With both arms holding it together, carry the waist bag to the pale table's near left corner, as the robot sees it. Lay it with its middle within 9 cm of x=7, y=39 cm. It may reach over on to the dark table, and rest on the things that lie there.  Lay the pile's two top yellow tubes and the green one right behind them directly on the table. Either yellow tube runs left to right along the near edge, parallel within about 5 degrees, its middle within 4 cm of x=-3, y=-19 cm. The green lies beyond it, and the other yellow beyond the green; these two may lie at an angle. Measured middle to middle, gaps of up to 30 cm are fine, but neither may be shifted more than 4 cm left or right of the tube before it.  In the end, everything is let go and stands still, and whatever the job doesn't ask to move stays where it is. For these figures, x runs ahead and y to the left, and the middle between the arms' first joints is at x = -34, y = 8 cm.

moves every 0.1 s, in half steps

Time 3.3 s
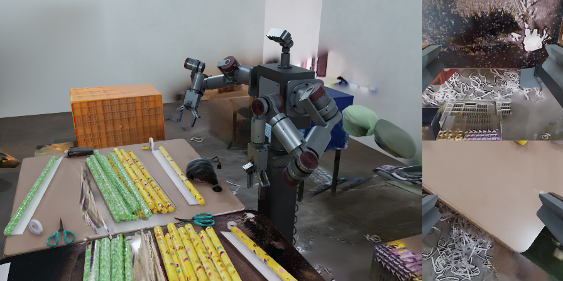C520 R463681805471595487416481551082e484639863 L544681587500600502465498594082e582635559

L496502505500502500500e497500501
L490506522504510499500e488504509
L479512539508520496500e475508517
L469518557510528495500e463510527
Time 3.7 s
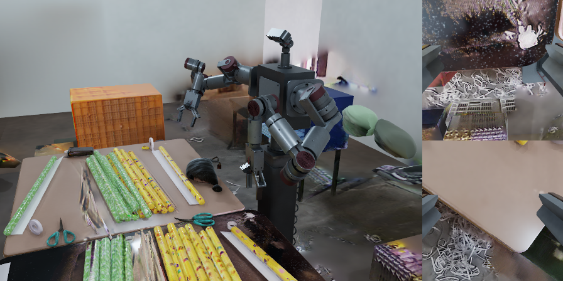C520 R463681805471595487416481551082e484639863 L542683592503600504474497597082e578635562

L461524573512536496500e453512536
L456526588512544496500e443512545
L451528601511552498500e435510555
L450528610511556498500e432508565
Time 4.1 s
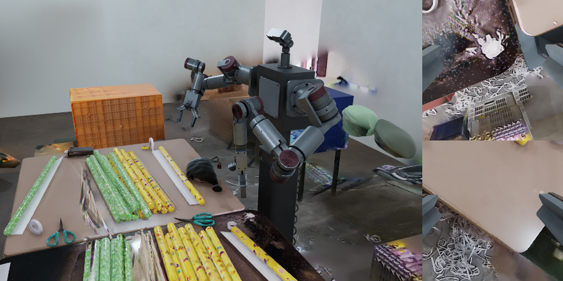C520 R463681805471595487416481551082e484639863 L533689609508599509509490599082e567637571

L452528617510560497500e429502572
L452526621509564499500e429498581
L454526622506564502500e433494586
L459524621503564503500e438488590
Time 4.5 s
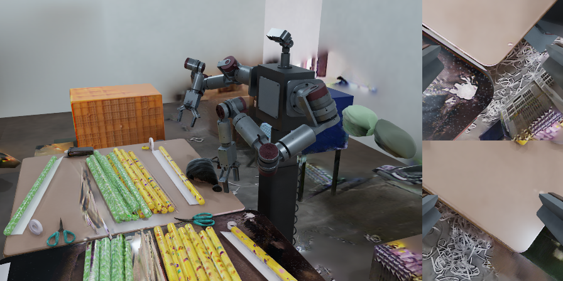C520 R463681805471595487416481551082e484639863 L523695632513599508553486584082e553636588

L462522618501566504500e445484595
L465520611500564506500e452480598
L467518603497562508500e459478596
L469514593495558507500e467476592
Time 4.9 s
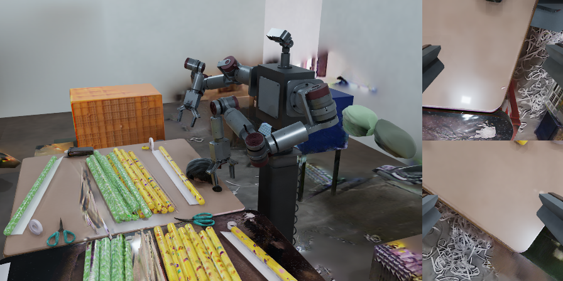C520 R463681805471595487416481551082e484639863 L515700652511599499586491550082e543632606

L472510583493554508500e475474589
L476508574493548508500e482476579
L478506562494542506500e488480568
L482502551494532506500e493484555
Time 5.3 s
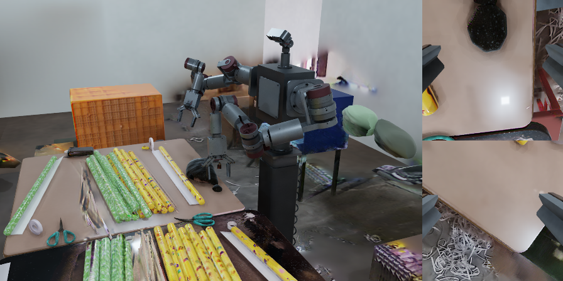C520 R463681805471595487416481551082e484639863 L510701664504599490598498519082e540628621

L486502538496524505500e497488539
L493502525499514502500e499494521
L500500513e500500506
L504500508
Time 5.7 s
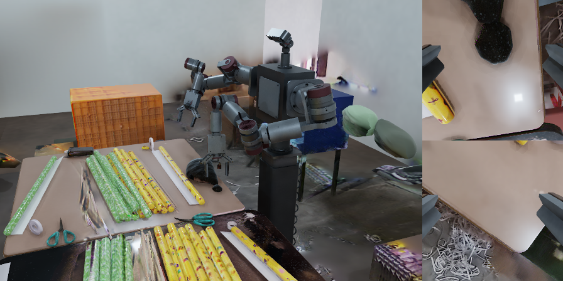C520 R463681805471595487416481551082e484639863 L508701667501599488599500510082e539626626

L502502505
L502502507
L502502507
L503500503
hold
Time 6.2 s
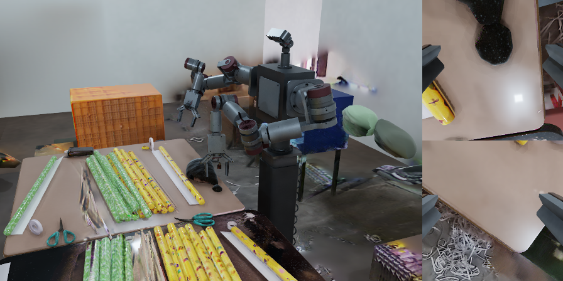C520 R463681805471595487416481551082e484639862 L508701668501599489599500510082e539626626

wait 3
R503504492499500497500e498504493
R508514473496504492500e494516476
R517528447492506487500e488530451
R529538419492506482500e486544427
